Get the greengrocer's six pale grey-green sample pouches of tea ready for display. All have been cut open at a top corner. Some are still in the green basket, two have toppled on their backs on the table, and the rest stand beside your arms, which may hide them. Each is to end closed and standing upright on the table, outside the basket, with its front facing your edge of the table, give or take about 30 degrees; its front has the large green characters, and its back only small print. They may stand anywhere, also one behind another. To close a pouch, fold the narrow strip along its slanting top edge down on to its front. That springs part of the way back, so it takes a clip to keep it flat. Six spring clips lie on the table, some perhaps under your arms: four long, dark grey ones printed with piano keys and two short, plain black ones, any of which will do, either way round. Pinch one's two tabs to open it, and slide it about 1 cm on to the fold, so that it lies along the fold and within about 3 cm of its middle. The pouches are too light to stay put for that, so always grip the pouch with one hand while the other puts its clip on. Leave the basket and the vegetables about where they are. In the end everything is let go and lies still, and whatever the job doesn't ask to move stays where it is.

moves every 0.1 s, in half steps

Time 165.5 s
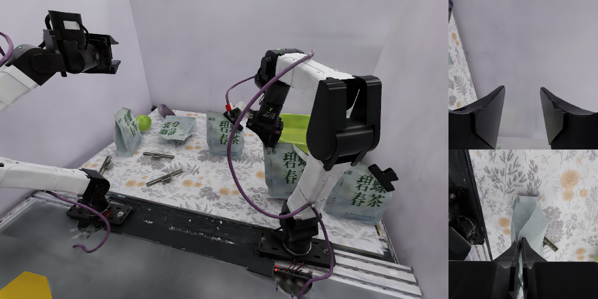C535 R533599385478598501526505596001 L417535428485509598510401510047

R499500504
R499498504
hold
R497502505504498509500
R496506507509494520500
R503512503510494522500
R510516499512494522500
R512510499513492519500
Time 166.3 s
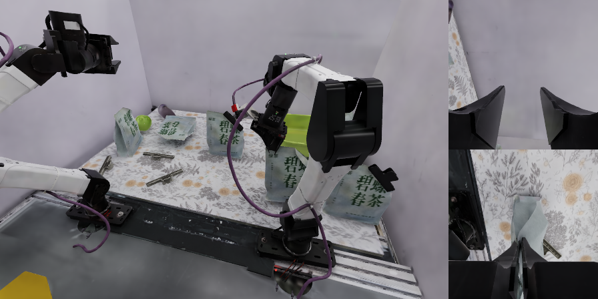C535 R535602385470596500527508596001 L417535428485509598510401511047

R512508499513492519500
R512508499513494519500
R512510499513494519500
R512508499512496515500
R510512499507496513500
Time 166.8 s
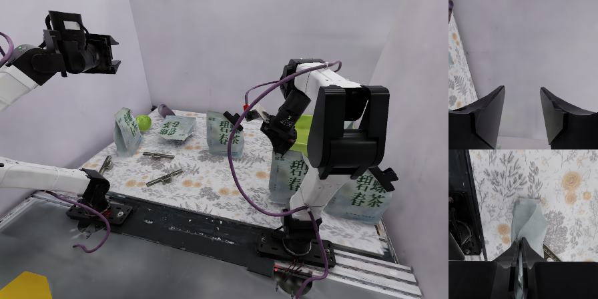C535 R540603383463593505527506596001 L417535428485509598510401511047

R504512501504498507500
R500512500
R498510501
R496508501
R496508501
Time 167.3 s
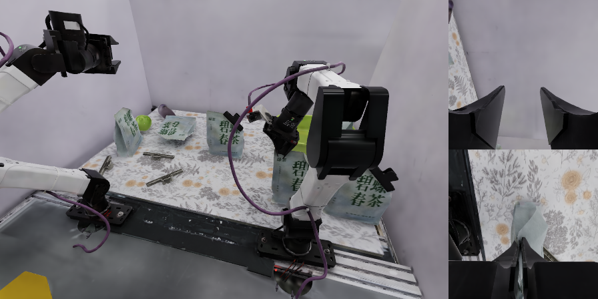C535 R541603383462592505527506596001 L417535428485509598510401511047

R494508502
R494506502
R496504501
R496504501
R496504501
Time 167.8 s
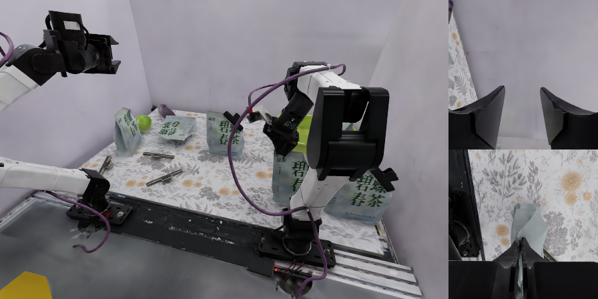C535 R541604383461592506526505596000 L417535428485509598510401511047

R496504501
R497504503
R499504502
R499504502
R499502502500500500514
R499502502500500500508
R499502502500500500519
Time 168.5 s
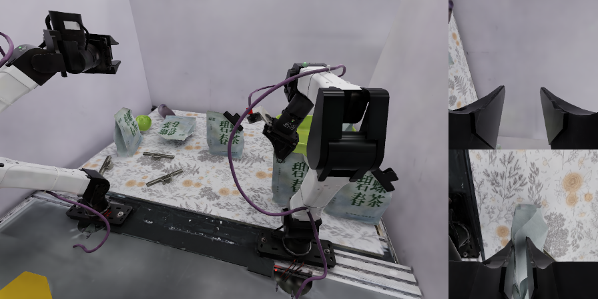C535 R541604383460592506526506596011 L417535428485509598510401511047

R499496504500500500510
R499494502500500500532
R498494499500498500523
R501486496500498500516
R506480492
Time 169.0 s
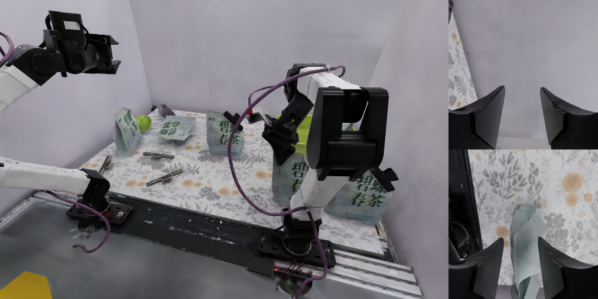C535 R541605383460592505526506596043 L417535428485509598510401511047

R512466489504496501500
R515452488506496500500
R519440487507500502500
R520432489509504502500
R543412530516534504506
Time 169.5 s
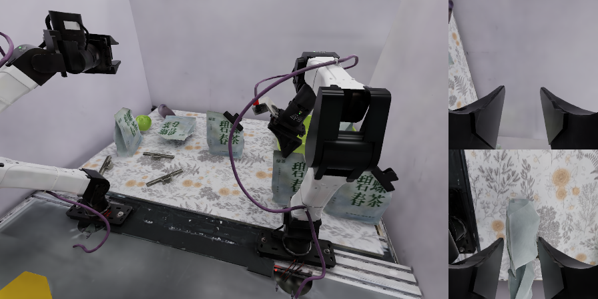C535 R545596384460591512528500596043 L417535428485509598510401511047

R562396573522560507506
R592390606529580507505
R608398620529590509500
R628424626532594510500
R642440632534596510500
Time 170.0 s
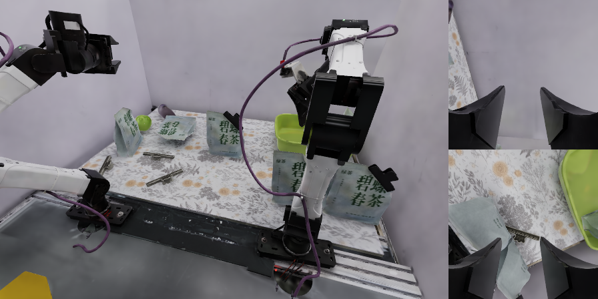C535 R564580404471585544569486571048 L417535428485509598510401511047

R654466629534596512500
R661480632534594512500
R671496623536594511500
R677504617536594511500
R682512603538594511500
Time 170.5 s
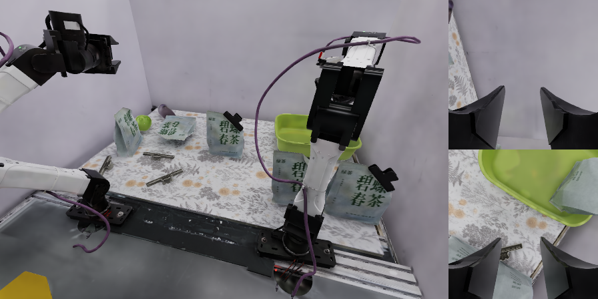C535 R592583424493576565597489523048 L417535428485509598510401511047

R682524589537592513500
R664534566532582512500
R645534549528570511500
R612522533522554507500
R589510522519542501500
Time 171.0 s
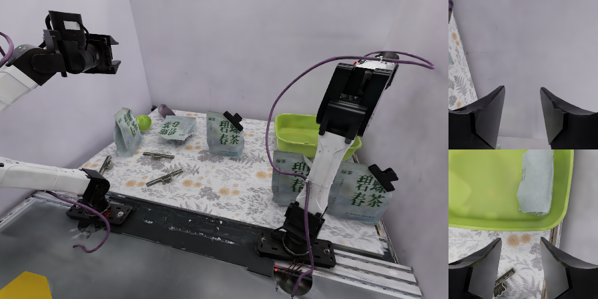C535 R616593432513569571598500482048 L417535428485509598510401511047

R561502513514528496500
R545500507507520496500
R535496505505514495500
R528494505505512495500
R526488506504512493500
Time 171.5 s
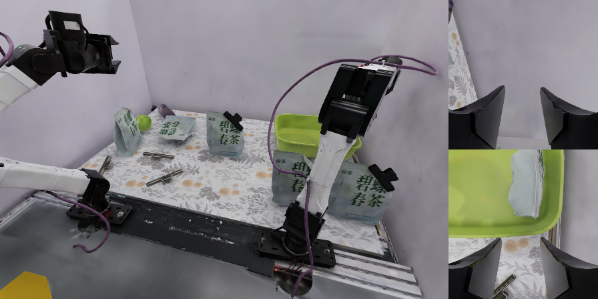C535 R619596433516568571597502476048 L417535428485509598510401511047

R526484504506512492500
R526486504504510491500
R526486504504510491500
R521486503504508493500
R517488502505506495500
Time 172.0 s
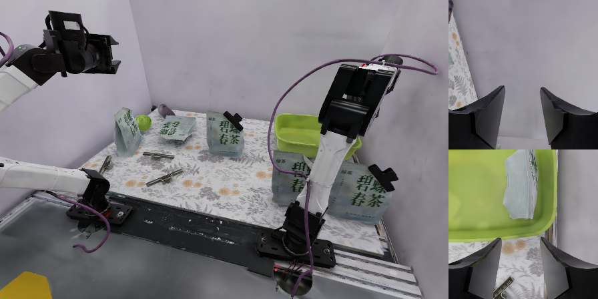C535 R621595433520567571596500472048 L417535428485509598510401511047

R511490501503504497500
R504494501
hold
R496498501
R496498501
R496498501
R496498501
R496498501
R496498501
R496498501
R496498501
R496498501
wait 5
R485528475488516516500
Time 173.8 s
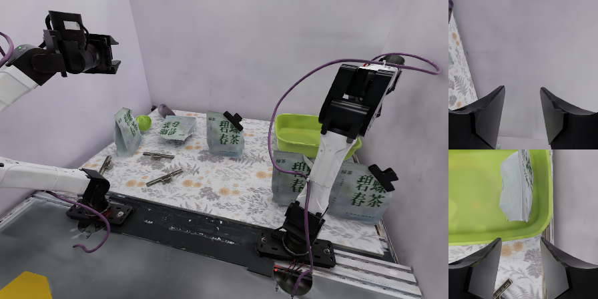C535 R623594433522566572596500470048 L417535428485509598510401511047

R475556451476532533500
R454596411456558553500
R436630376439576568500
R420642353428586571500
R411640343423590568500
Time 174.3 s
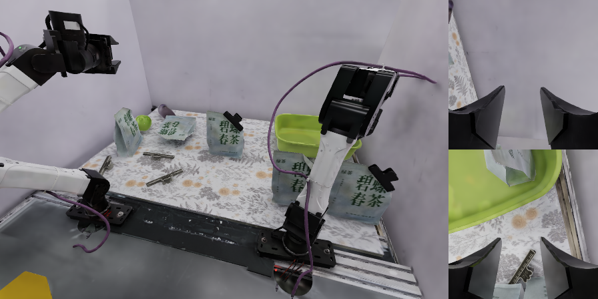C535 R615608419519586547578515440048 L417535428485509598510401511047

R415628349422586556500
R418624354423582545500
R438626388438560531500
R454630419452540521500
R470612448468520513500
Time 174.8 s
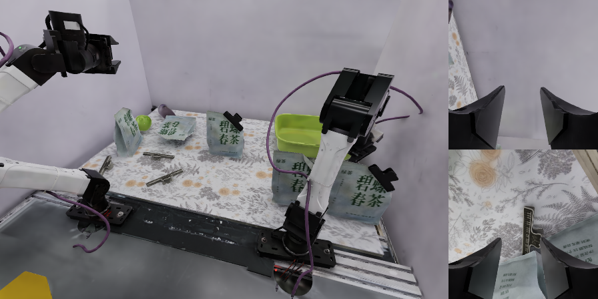C535 R604628400508599510547505412048 L417535428485509598510401511047

R482594470479508508500
R488564478486502504500
R489544480488500501500
R489532480488500501500
R489526480488500501500
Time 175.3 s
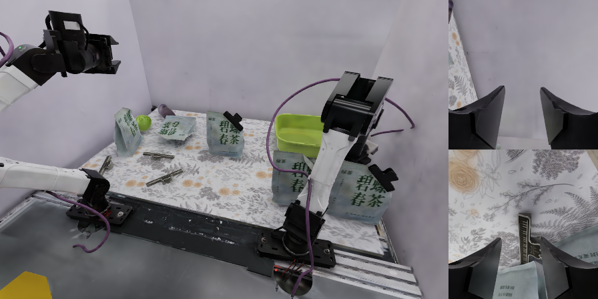C535 R602636398506600507546503411048 L417535428485509598510401511047

R491520480488500503500
R491520480486500504500
R488520478486500504500
R488520478486500504500
R488518478488500503500
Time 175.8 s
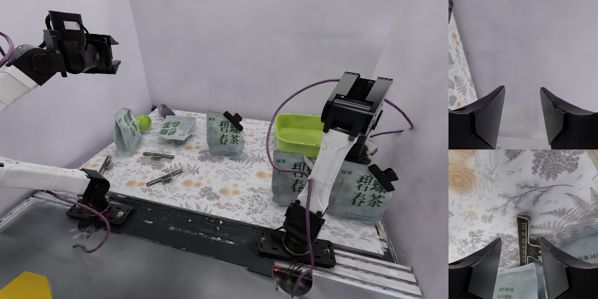C535 R602637398506600506546502411048 L417535428485509598510401511047

R489512482490500503500
R493506487492502502500
R496500493
R497500495
hold
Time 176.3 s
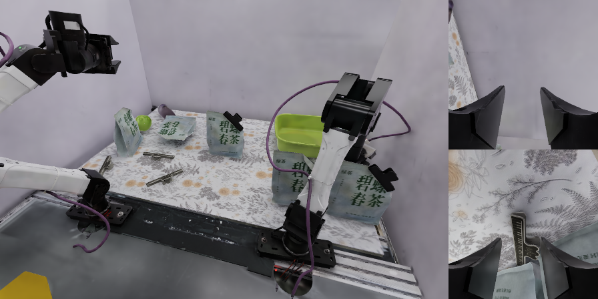C535 R601639396505600501545498411048 L417535428485509598510401511047

hold
R501496502
R501496504
R503496503
R503496505
R503498505
R503496505
R503498505
R503498503
R503498503
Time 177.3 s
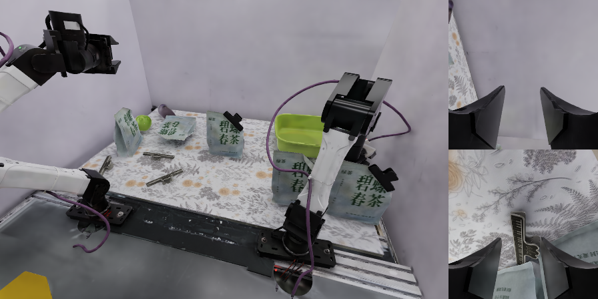C535 R601639395505600500545498411048 L417535428485509598510401511047

hold
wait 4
R498506501
R499512502
R499514504502498499500
R498518507
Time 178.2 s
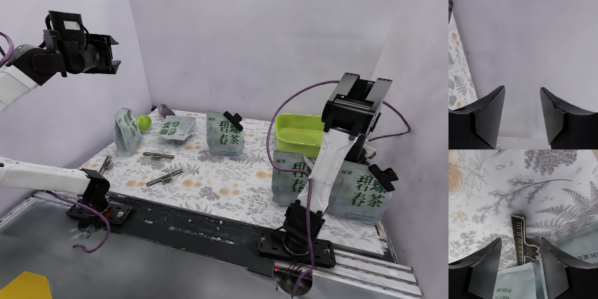C535 R601640396505600500545498411048 L417535428485509598510401511047

R498520509
R498520507
R497524503
R496526501
R496528499
